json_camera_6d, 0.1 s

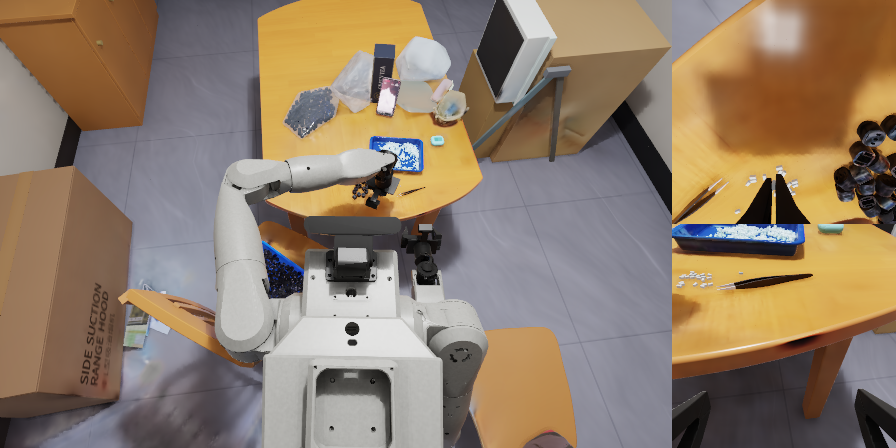R 301 20 1378, 5 -69 73, 100 1 -5, 89. L 170 -112 1399, 7 39 92, -90 -38 23, 3. Camera 1249, -1 -46 -89
{"right": {"position": [0.301, 0.020, 1.378], "rotation": [-0.029, -0.727, -0.686, 0.998, 0.011, -0.054], "gripper": 0.089}, "left": {"position": [0.170, -0.112, 1.399], "rotation": [-0.436, 0.841, -0.320, -0.897, -0.378, 0.230], "gripper": 0.003}}

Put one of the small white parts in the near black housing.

{"right": {"position": [0.301, 0.020, 1.378], "rotation": [-0.029, -0.727, -0.686, 0.998, 0.011, -0.054], "gripper": 0.089}, "left": {"position": [0.165, -0.119, 1.401], "rotation": [-0.282, 0.893, -0.350, -0.957, -0.236, 0.167], "gripper": 0.000}}
